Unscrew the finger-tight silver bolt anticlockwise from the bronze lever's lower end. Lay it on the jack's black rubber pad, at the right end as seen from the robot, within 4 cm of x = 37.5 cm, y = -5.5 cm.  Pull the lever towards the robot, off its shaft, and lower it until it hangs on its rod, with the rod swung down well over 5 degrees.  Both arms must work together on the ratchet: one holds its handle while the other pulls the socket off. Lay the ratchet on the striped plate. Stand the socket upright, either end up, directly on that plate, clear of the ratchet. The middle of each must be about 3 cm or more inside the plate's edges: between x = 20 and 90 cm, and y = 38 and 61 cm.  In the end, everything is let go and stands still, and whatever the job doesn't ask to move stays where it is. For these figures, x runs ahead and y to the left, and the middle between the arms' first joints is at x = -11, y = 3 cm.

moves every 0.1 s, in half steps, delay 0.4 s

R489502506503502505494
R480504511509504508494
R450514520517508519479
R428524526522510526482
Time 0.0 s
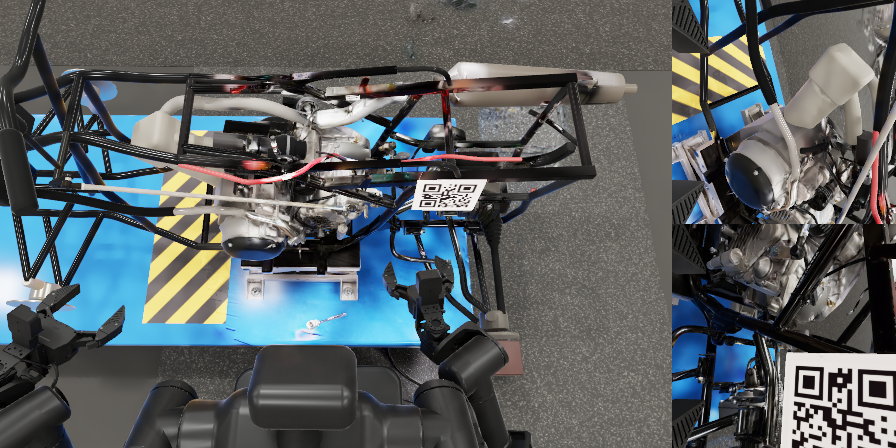C570 R538781330490557582599499512108e573763205 L370752303532559574592501460108e379756194

R403536530526512535465e445518480
R394536538531516540473
R387540539531514540461
R389534543533514540472
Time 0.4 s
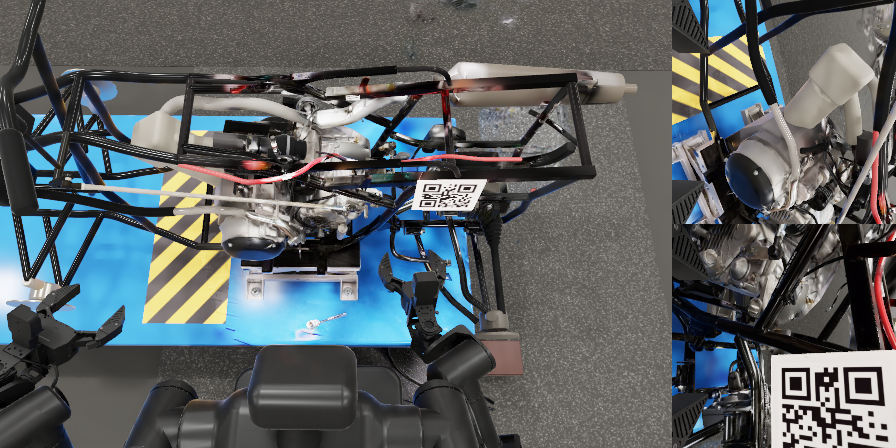C570 R534780335491546589600506507096e569763202 L370752303532559574592501460108e379756194

R402528548530516536466e413544566
R412528549527514531478e426540586
R435516547521508520480
R452512542512504512489
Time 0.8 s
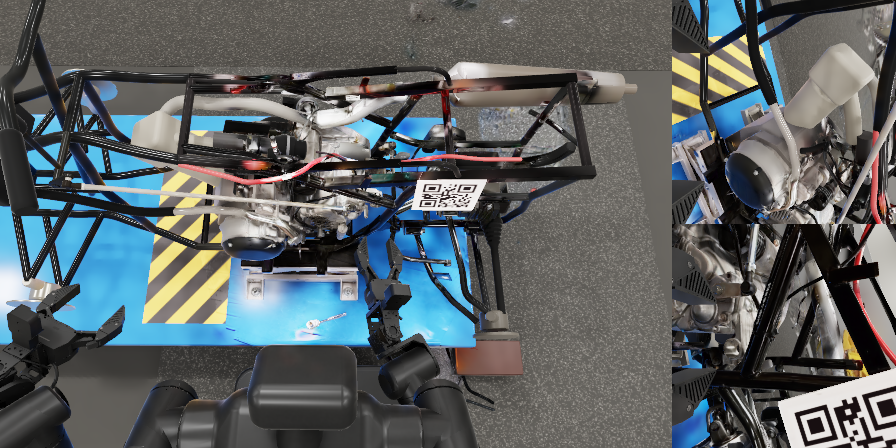C570 R515785344493520598595532500056e553769202 L370752303532559574592501460108e379756194

R478502531507502505494e501512553
R491498519e530508546
R494494509
R495496503
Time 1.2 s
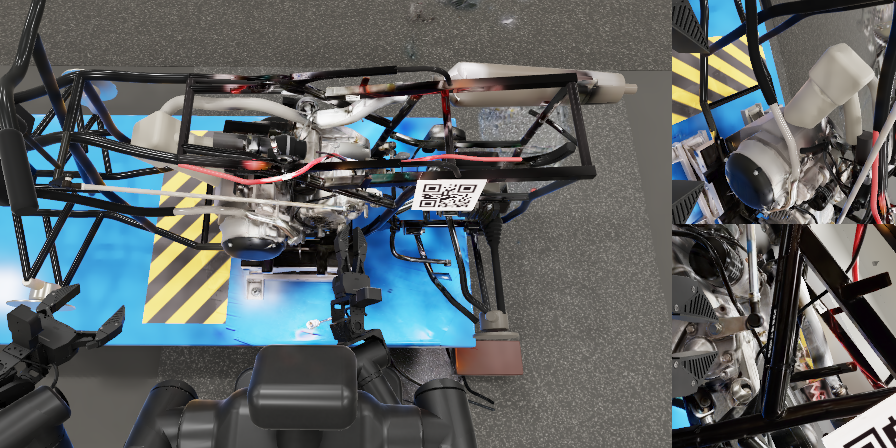C570 R501790353500502600587550499026e538776215 L370752303532559574592501460108e379756194

hold
hold
hold
hold
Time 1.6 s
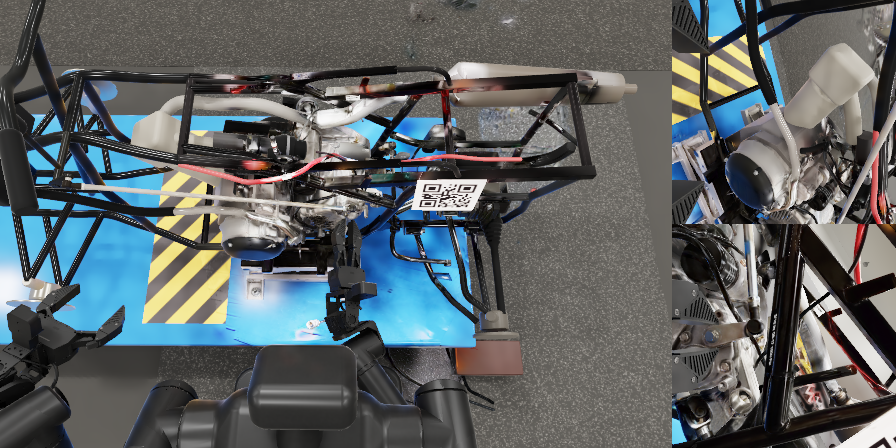C570 R499790356501500600586551499022e539778222 L370752303532559574592501460108e379756194

R499500506
R498500510
R500500514e525502533
R498500520e533502542
R495496519
R496496513
R499500506500500500477e517500519
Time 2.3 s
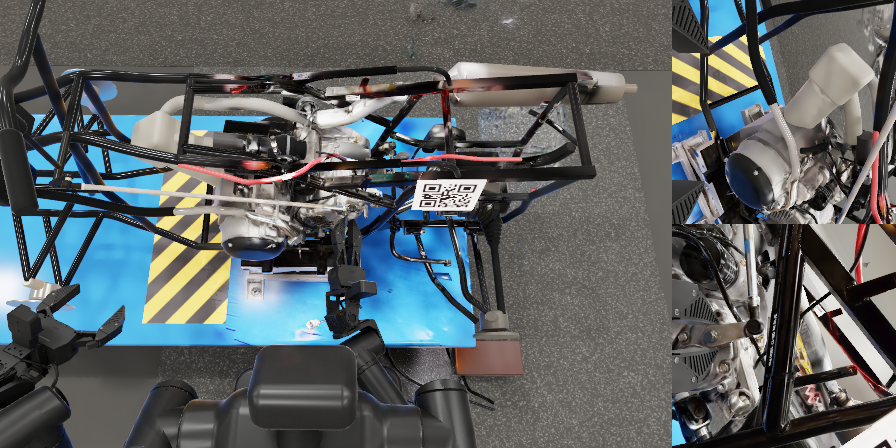C570 R499790357501500600586551499022e540778223 L370752303532559574592501460108e379756194

R500500502500500500477e518500515
R496498501500498500485
R500498502500500500491
R500498502500500500491
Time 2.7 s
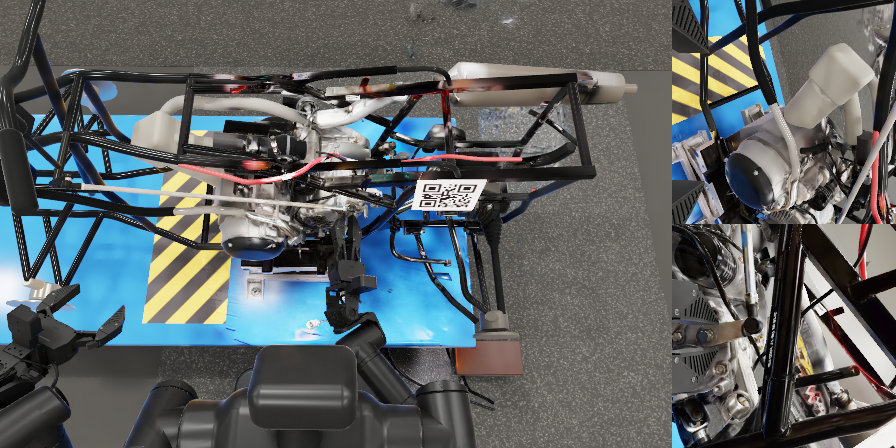C570 R499790360501500600586551499019e543778229 L370752303532559574592501460108e379756194

R500500502500500500491
R500500500499500494491
R500498500500500490491
R500500500500500478491
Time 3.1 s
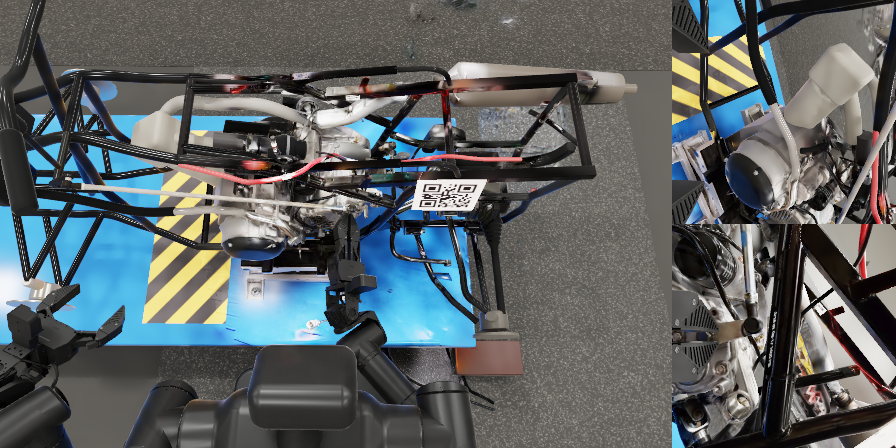C570 R499790360501500600586551499009e545778231 L370752303532559574592501460108e379756194

R500500500500500467491e541494530
R500500500499500459491e551492533
R498498500500498453491
R500498500500498453491
R500498500500498453491
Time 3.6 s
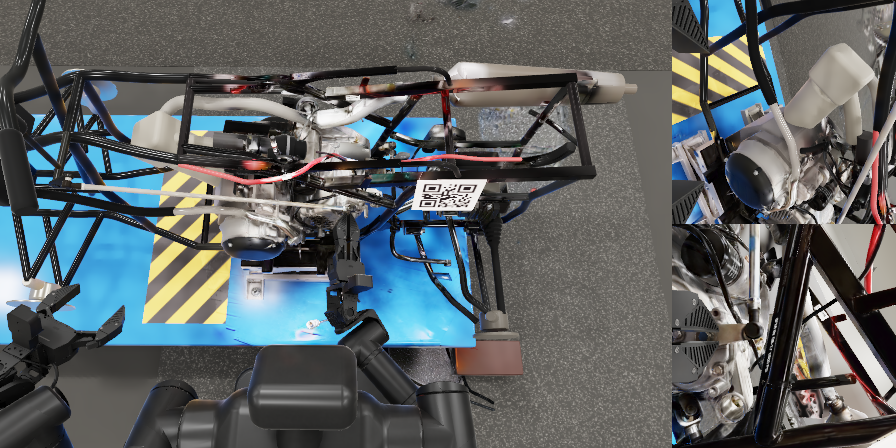C570 R499790360502500600591541499009e547778232 L370752303532559574592501460108e379756194

R500500500500500453491
R500498500500500453491
R500498500500500453491
R500498500500500453491
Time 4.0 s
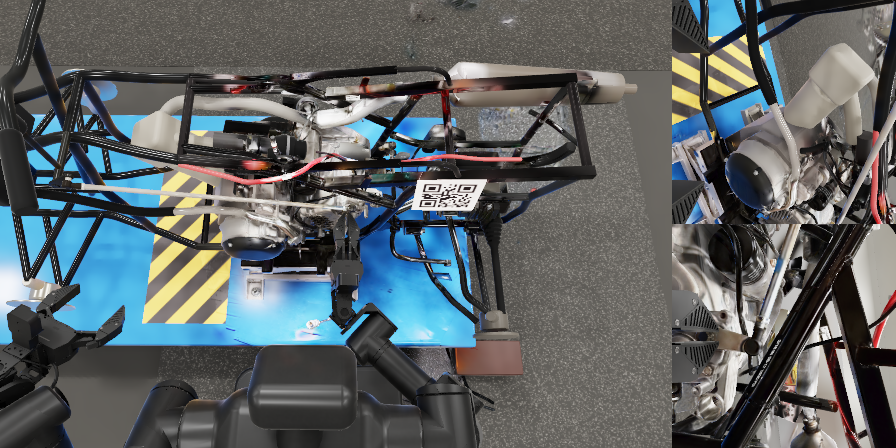C570 R498790360501500600600508499009e555776237 L370752303532559574592501460108e379756194

R500500500500500453491
R502498500498500453491
R500498498499500451491
R500500498501500449491
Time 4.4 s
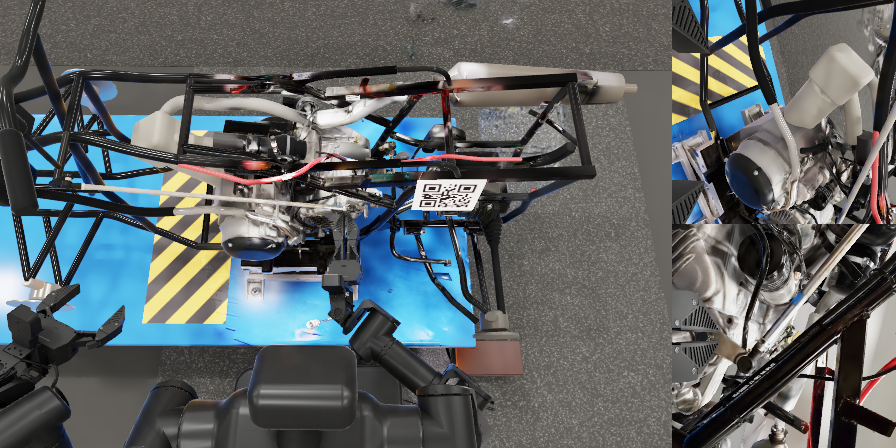C570 R498790361501500600596474499009e560775240 L370752303532559574592501460108e379756194

R500500498501500449491
R500500498499500449491
R502498498499500447491
R502498498499500447491
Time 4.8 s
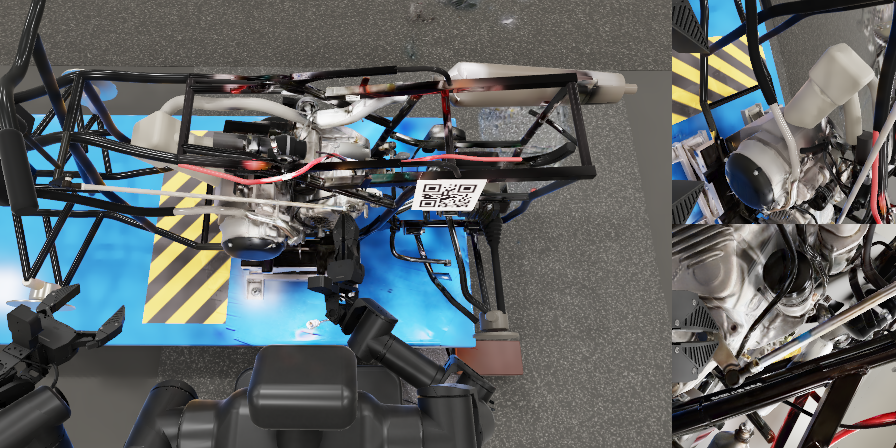C570 R498790360501500600581441499009e563773244 L370752303532559574592501460108e379756194

R500498498501500447491
R502498500501500447491
R502498498501500449491
R501498496501500451491
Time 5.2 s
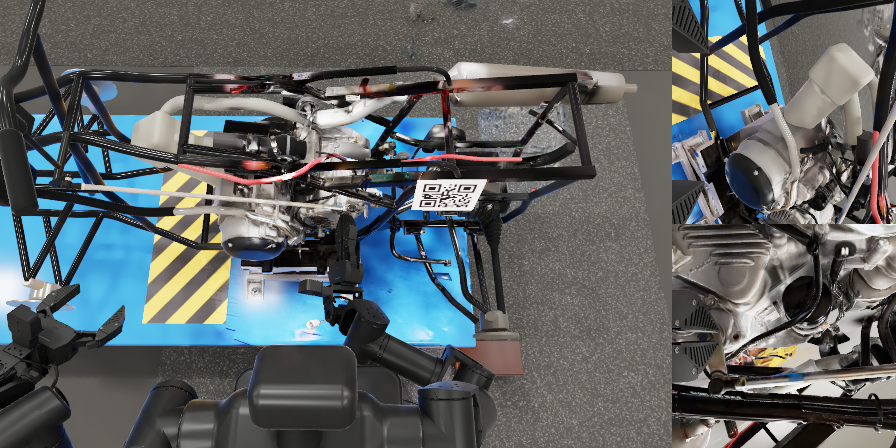C570 R498791360501500600553415500009e564772250 L370752303532559574592501460108e379756194

R502498490501500462491
R500498486501500472491
R502498480500500486491
R496498477
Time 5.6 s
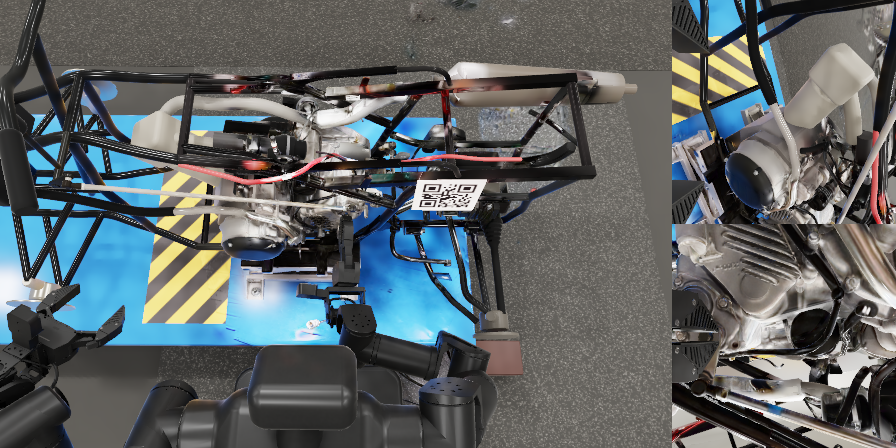C570 R499791359501500600519402500009e563769258 L370752303532559574592501460108e379756194

R497500481
R499502486e502508478
R501502492e502508480
R503508494
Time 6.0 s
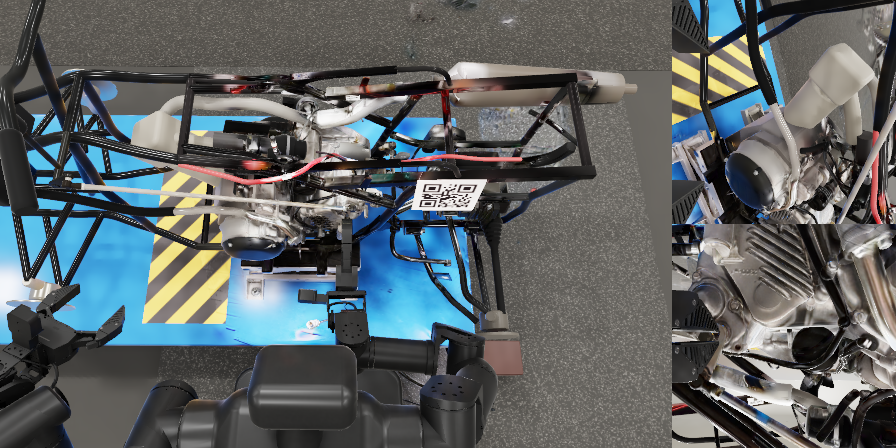C570 R499790356501500600502400500009e563767263 L370752303532559574592501460108e379756194

hold
hold
hold
R500512498498500510491
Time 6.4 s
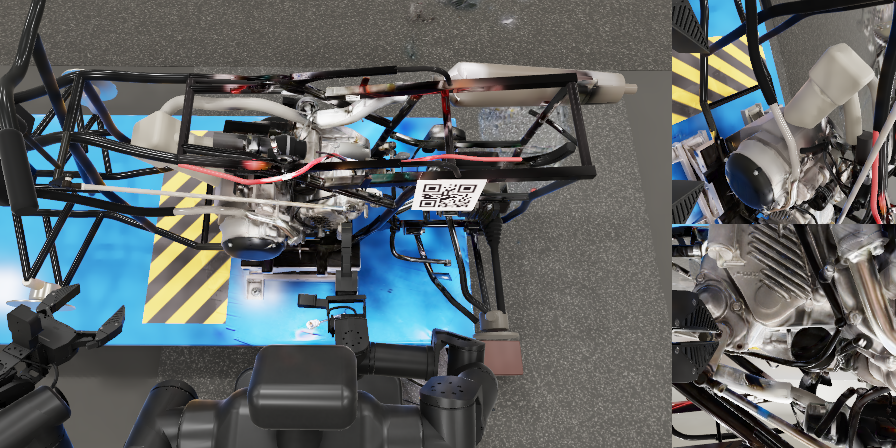C570 R499790354501500600502400500009e563769260 L370752303532559574592501460108e379756194

R501522496495500519491
R508550489489500541491
R509566483485502560491
R518582481480504568491
R518584481481504570491
R519590485481506570491
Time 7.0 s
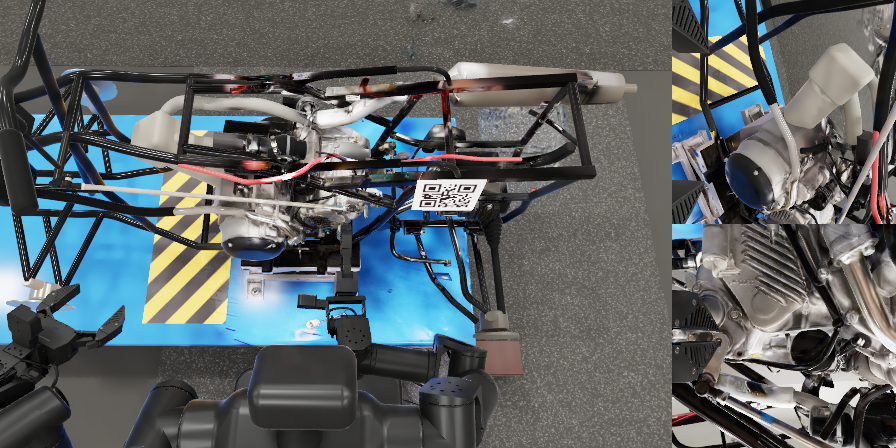C570 R498794353499502600514401502009e564770255 L370752303532559574592501460108e379756194

R518600489480506569491
R513608498480510568491
R512618502478512567491
R507622505478512567491
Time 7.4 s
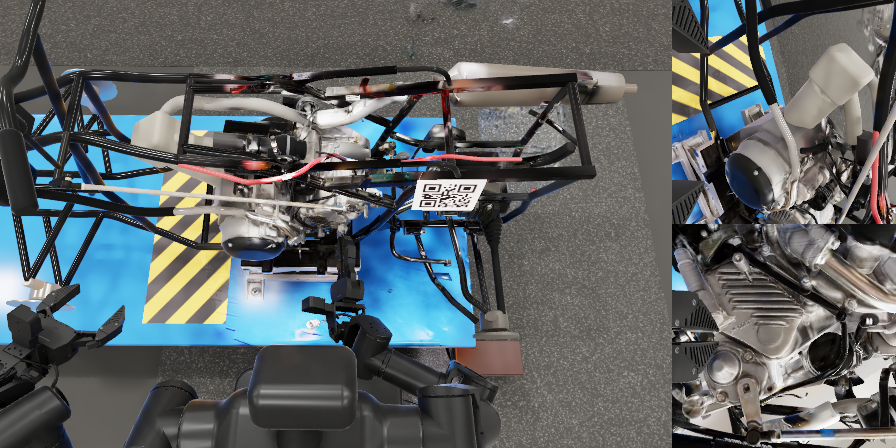C570 R498809350495514599560421514009e565773241 L370752303532559574592501460108e379756194

R509622506478514565491
R507604507483510552491
R506584509487508538491
R506556509493506519491
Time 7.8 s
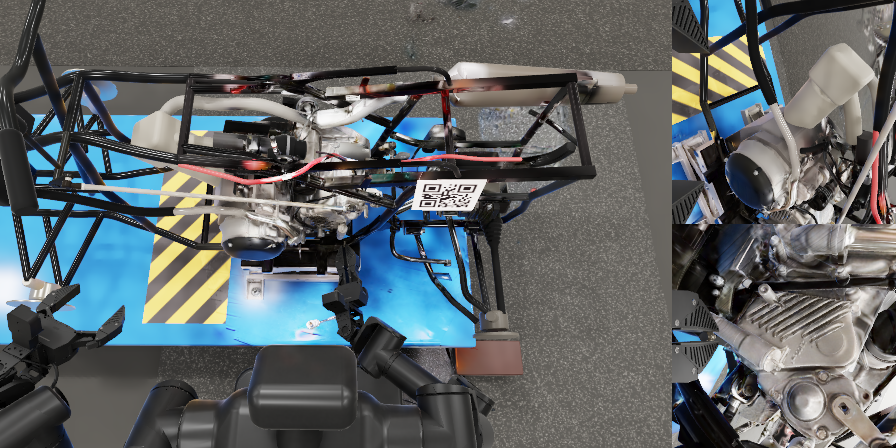C570 R499831349490525596592465519009e560775236 L370752303532559574592501460108e379756194

R503536509497504506491
R499518508
R499512506
R499504504500500500514e503498519
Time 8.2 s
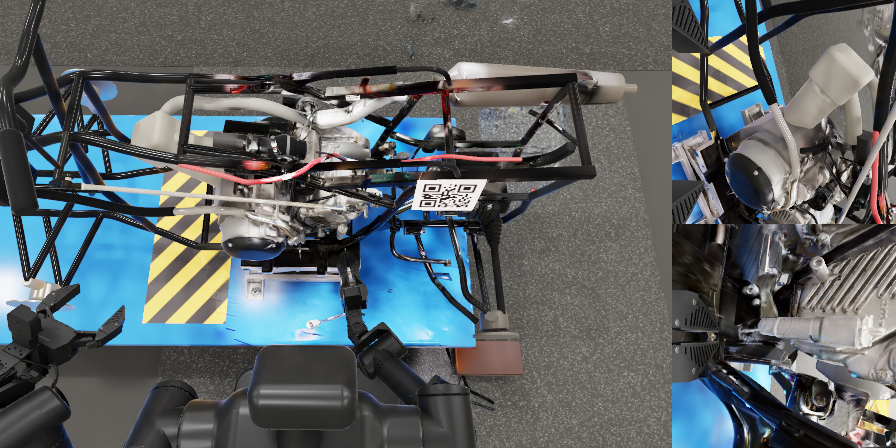C570 R500850350486532594599500515009e547778239 L370752303532559574592501460108e379756194

R499502504500500500514e509498518
R495498503500496498512
R496500499500498500505
hold
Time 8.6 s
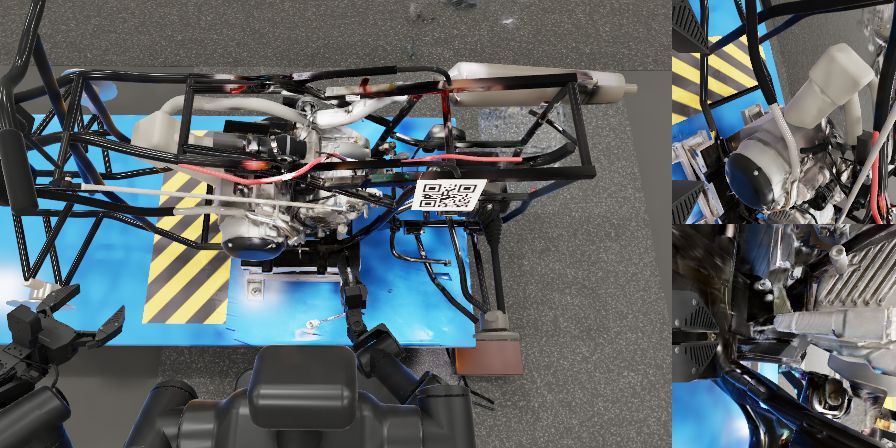C570 R500855351487533594599502514009e542778242 L370752303532559574592501460108e379756194

hold
hold
hold
hold
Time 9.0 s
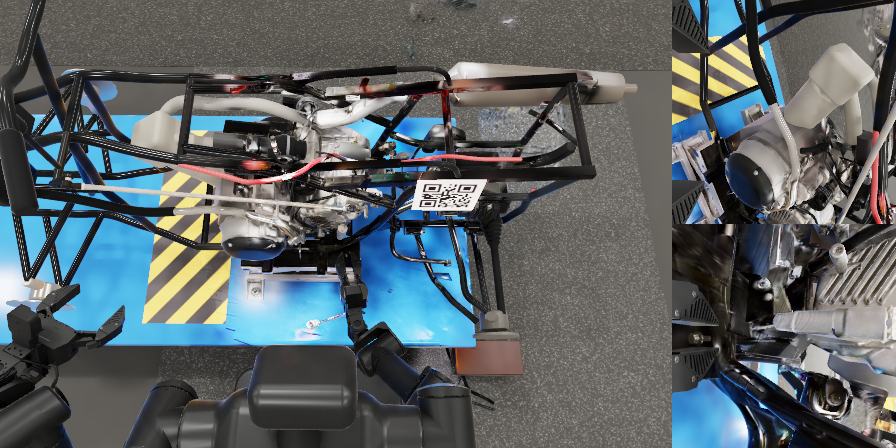C570 R500855352486533593599501514021e544778244 L370752303532559574592501460108e379756194

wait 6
R500490498
R501482494
R504456489502502502500
R503434484501504504500
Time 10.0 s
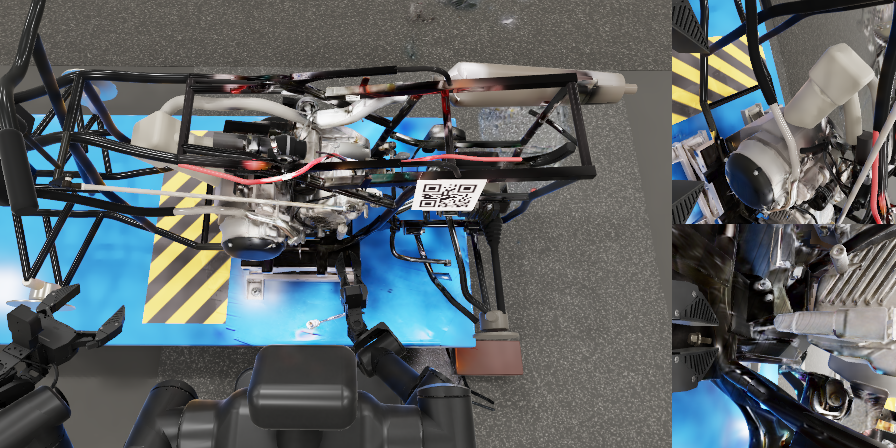C570 R500855352486533593599502515021e544777243 L370752303532559574592501460108e379756194

R500404490504506513506
R499386494505508517506
R502374500507512519509
R502370502506512521506
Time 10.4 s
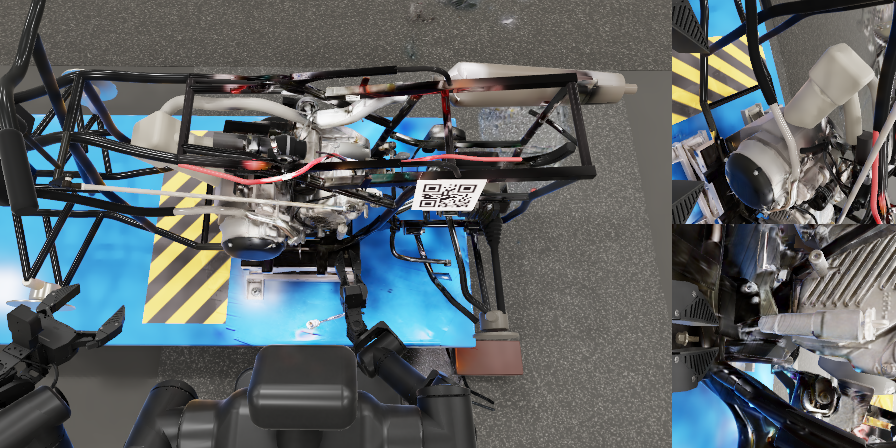C570 R500848351486532594599503513021e550777240 L370752303532559574592501460108e379756194

R501370504508512522508
R503370505509512520506
R502380511507510518507
R503386519505508517505
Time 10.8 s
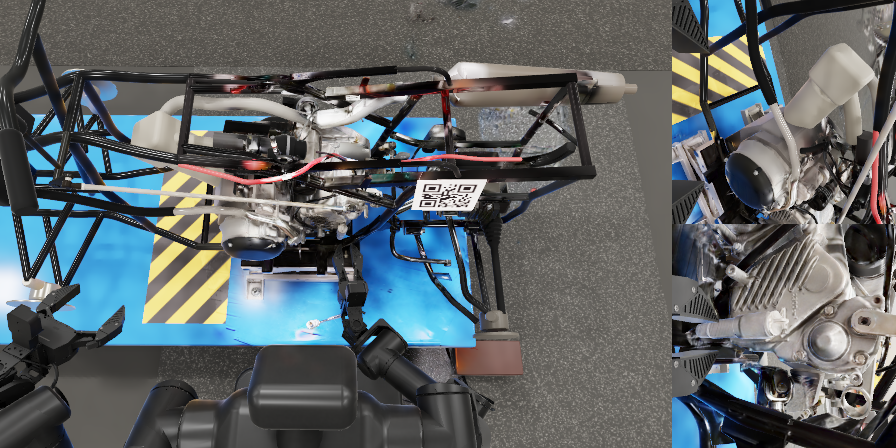C570 R499824350489527596599515507029e560775235 L370752303532559574592501460108e379756194

R504416533503506509500
R506436548504504503500e490504523
R505466550e484506522
R506484546
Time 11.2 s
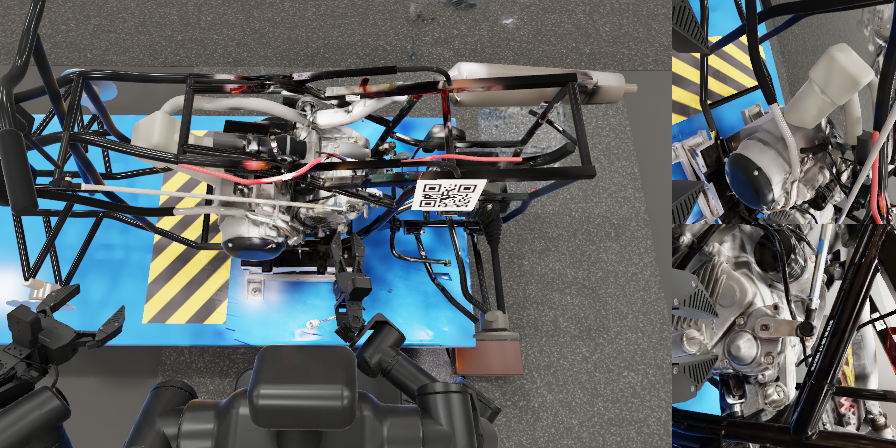C570 R498800352493521597596529500036e564773233 L370752303532559574592501460108e379756194

R507498532
R506500521
R502502511500500500461
R503500507500500500461
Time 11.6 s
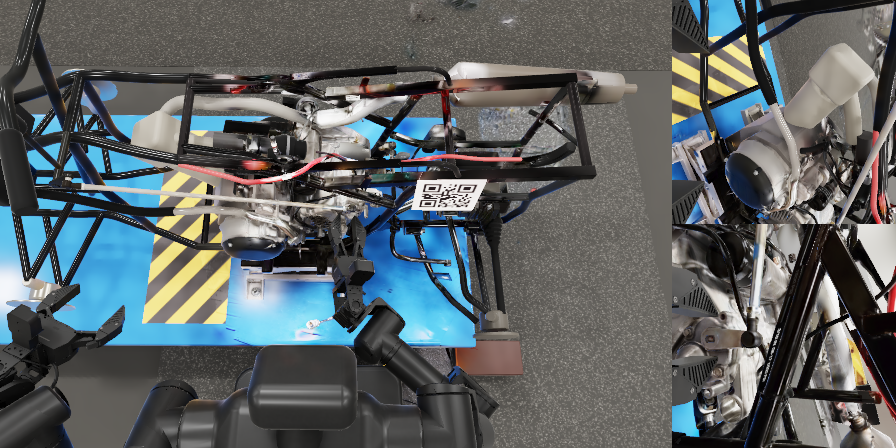C570 R498789360494520598595532499038e562774237 L370752303532559574592501460108e379756194

R504500503500500500471
R502500502500500500476
R502500502500500500476
R502498502500500500476
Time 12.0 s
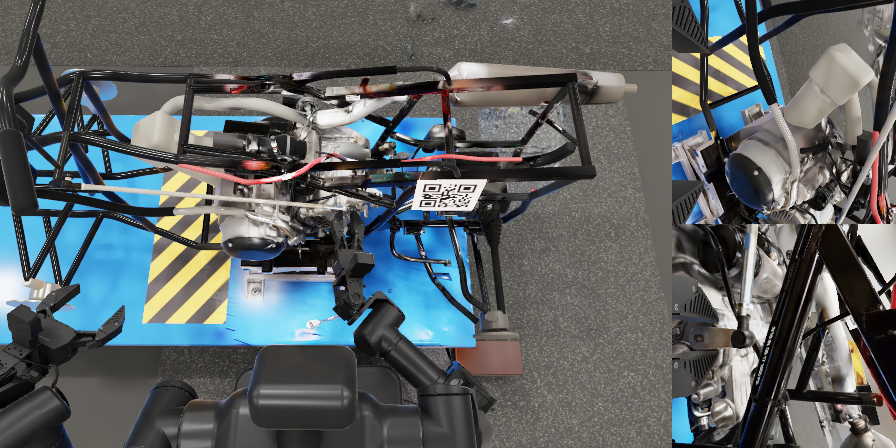C570 R499789363494520598595532499026e561774240 L370752303532559574592501460108e379756194

R502498498
R503500496
R502500486500502500490
R502502478498504500490
R498510467498504502490
R495516459495504503490
R482536454495502507490
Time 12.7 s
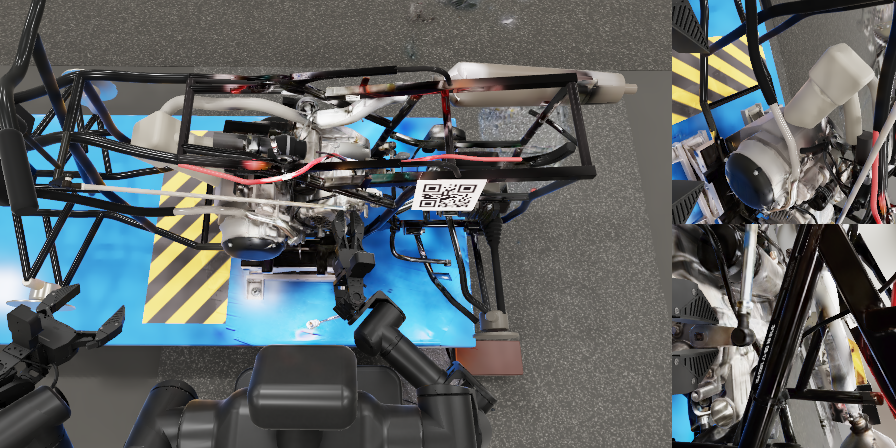C570 R499789363495520598595532499024e561774239 L370752303532559574592501460108e379756194

R471548456494500509490
R458566462492496511490
R450574471494496513490
R443578478493494515490
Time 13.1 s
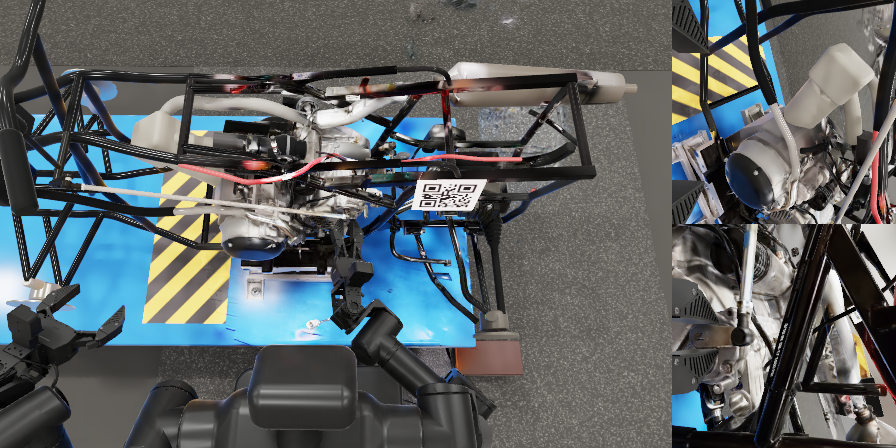C570 R498792357497522598594534496024e560775235 L370752303532559574592501460108e379756194

R440576481491494515490
R439572487493494515490
R437570489493494515490
R445560492494494513490e459506523
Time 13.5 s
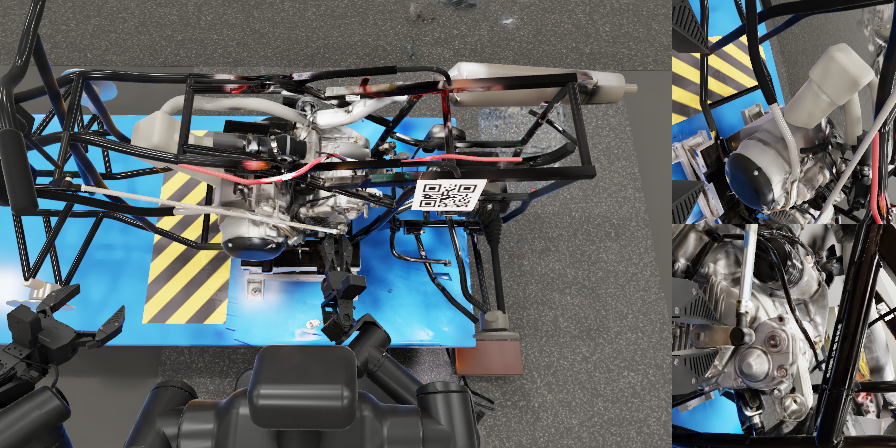C570 R490804351493525596590543496025e554776231 L370752303532559574592501460108e379756194

R450552495496496511490e466504529
R462536499499498506490
R470528499499498504490
R482516499
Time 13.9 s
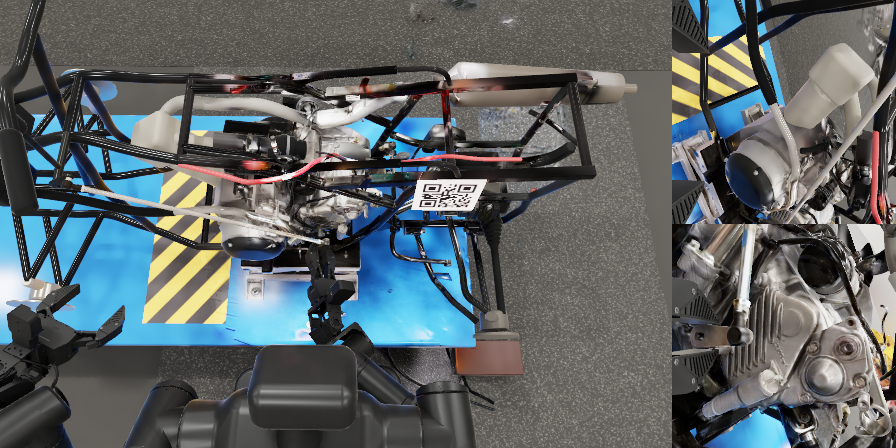C570 R478818348485529595585553497025e544778231 L370752303532559574592501460108e379756194

R488510500498500502490e502500525
R488510500498498502518e509498530
R500500500500500500518
R500500500500500500515
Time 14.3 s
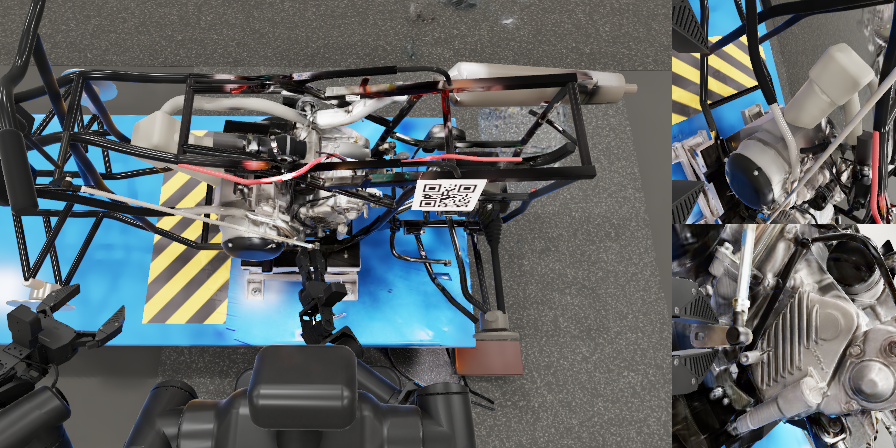C570 R472825348483528594582557498025e538778235 L370752303532559574592501460108e379756194

R500500498500500500507
hold
hold
Re495500491
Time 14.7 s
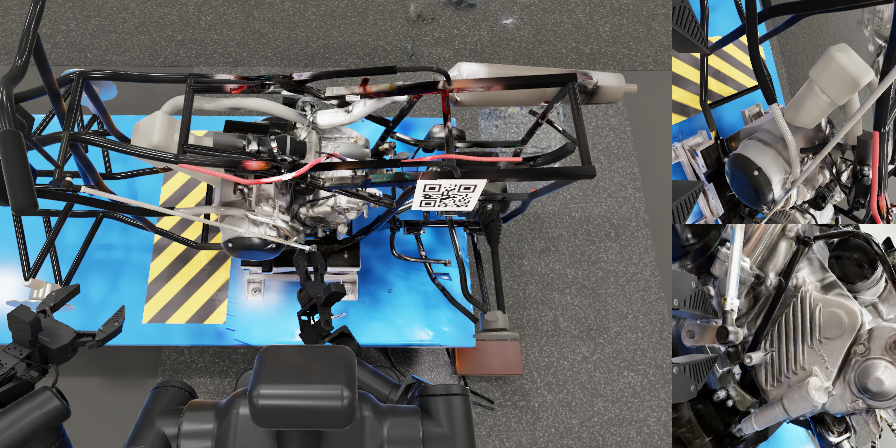C570 R471825348483529594581559497037e539778237 L370752303532559574592501460108e379756194

Re495500491
R504502499
hold
hold
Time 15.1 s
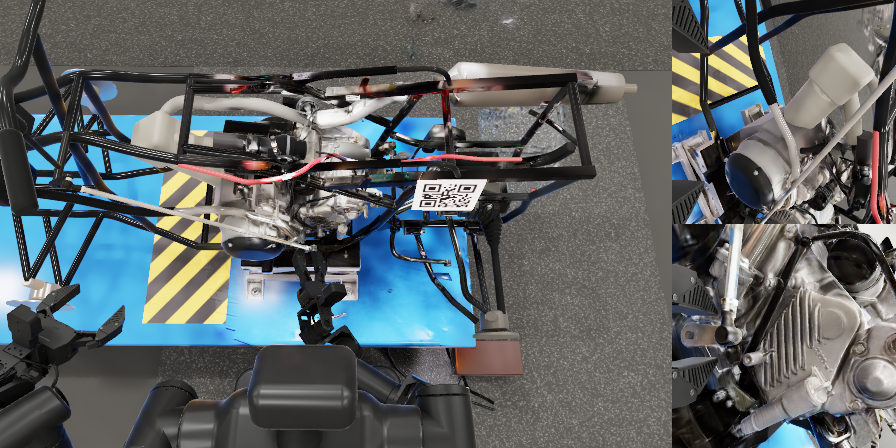C570 R471825348483529594581559497041e539778237 L370752303532559574592501460108e379756194

hold
hold
hold
hold
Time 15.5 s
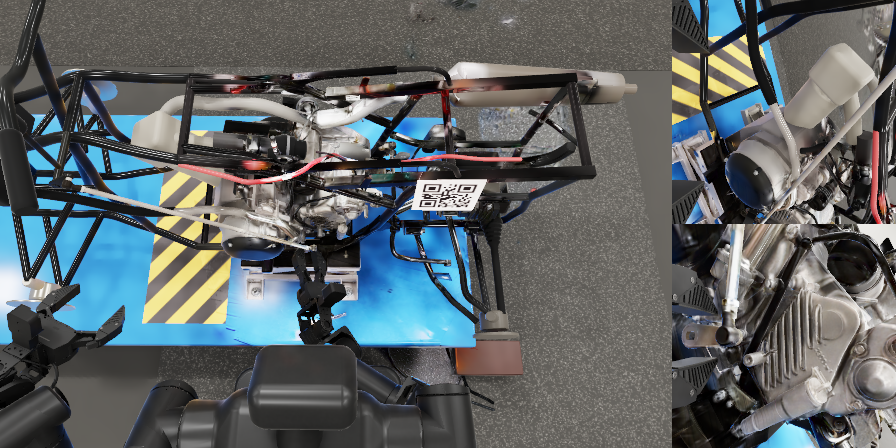C570 R471825348483529594581559497041e538778237 L370752303532559574592501460108e379756194

hold
R501498496 L508514501496494497500
R502496490 L516526503493490493500
R507500475496502501500 L538554505484480485492
R509502461491502505500e530498493 L551580509477472480491
R511518447480506511500e537498488 L571600513472466475484
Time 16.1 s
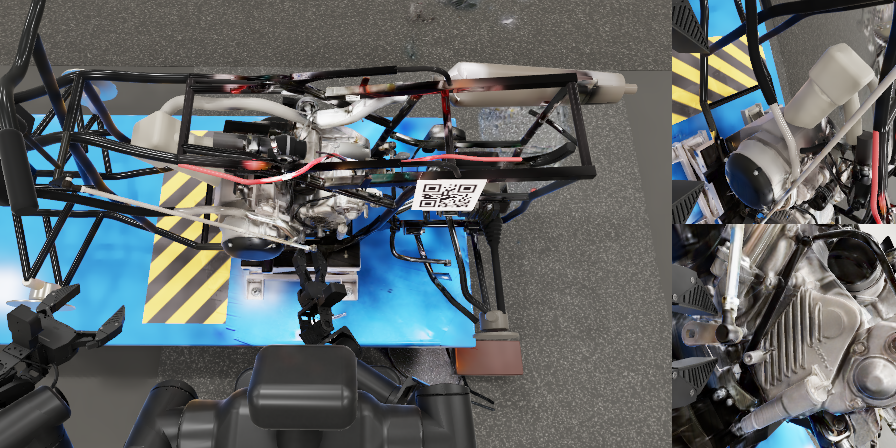C570 R471825348483529594581559497041e539778236 L370752303531559574592500461108e379756195

R514530442469510513500 L581610514469460470488
R517546438454514520500 L579626510461452469484
R523560437445518525500 L588650506452440463489e488464463
R530566444445520525500 L612676500441430453485e495466459
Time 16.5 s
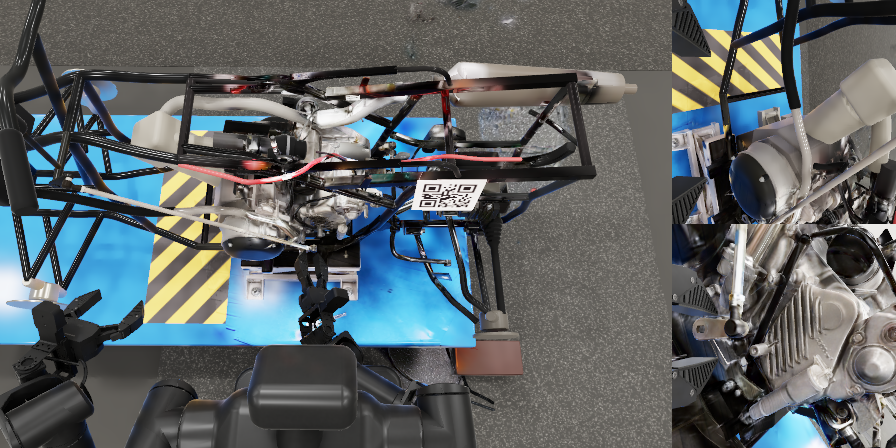C570 R473826343485534593579561491041e542778234 L376765305526565571597486478101e382760197

R530570446445520525500 L625700494431418445489e512486468
R531580451447518523500 L633728481420408435484e535512484
R530588457451518522500 L639752470411404429489e559536502
R532600459454518518495 L646766457405406428484e580556516
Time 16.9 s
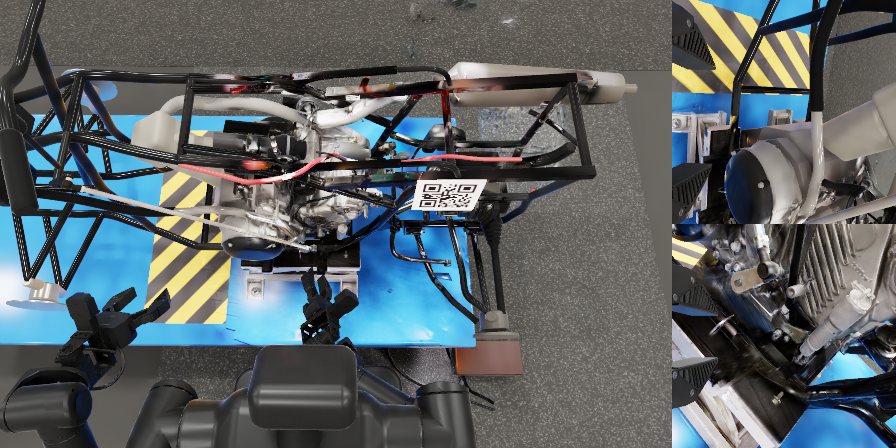C570 R477837330487562577567563461041e547778230 L385778311522568570597475494084e383761197

R530606459456516519495e502500523 L655760452409418431489e594566531
R527608462456516519494e502502533 L655724465423434440484e596566545
R532606467456516517500 L631654495453454455489
R529594473463514514495 L587618515467456468485
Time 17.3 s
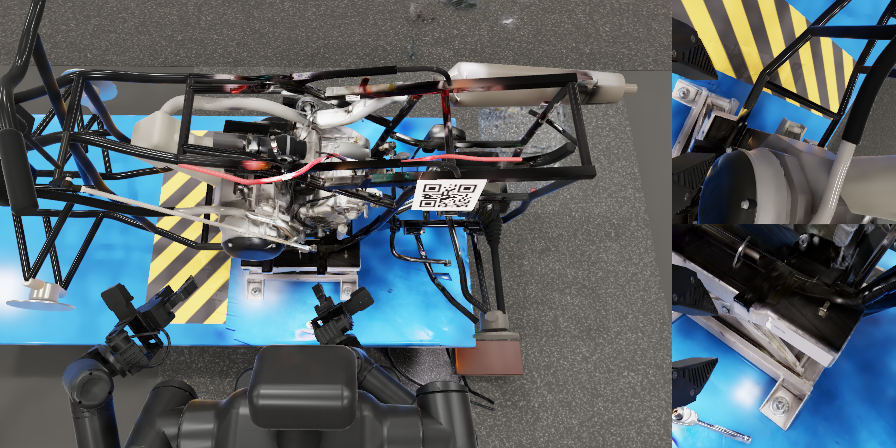C570 R483855319483584551550552430041e549777229 L397800317515577562583456535067e388763196

R523582476467514512500 L585618513465456467489e561534556
R515558484476510508500 L584614509467458470486e545526557
R511536494485506505500 L583614503468462474490
R502514500493502503500e508496524 L593604490472466475491
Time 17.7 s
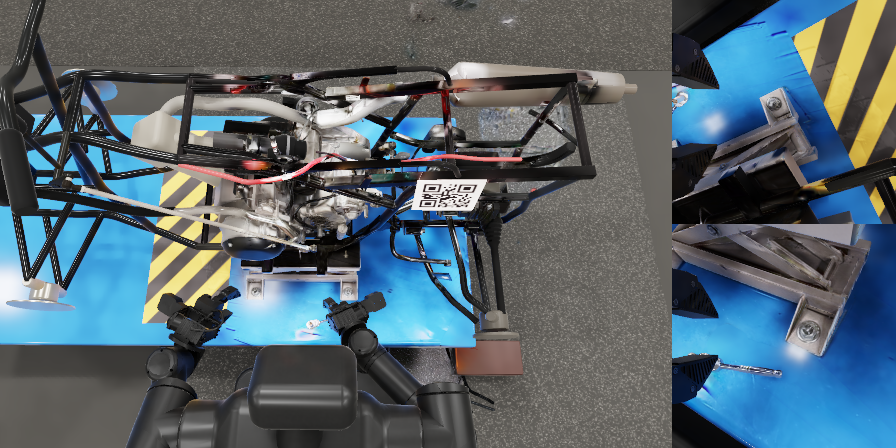C570 R488877310474594523535532412035e548778234 L421840313526592531537461584051e405774204

R502504502e513496517 L593594482475468479495
L593586468478474484500e505506527
L601580459482480485500e504504523
L587570457484486487500
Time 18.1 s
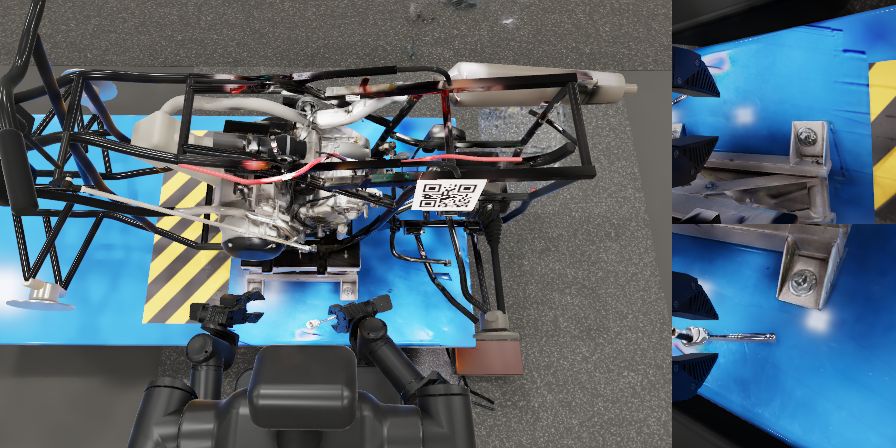C570 R490888307470595510528519406032e546778240 L437863314537591520502478598036e417779215

L574562460486486489500
Re514496511 L553542477489488492500
Re516496513 L536526482492496497500
L517512497e490502512
